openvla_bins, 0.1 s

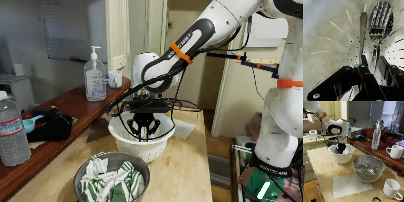R -34 162 712, -3 98 21, -99 0 -12, 26. Camera 511, 5 -92 -38

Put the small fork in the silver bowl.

128 130 128 128 128 128 73
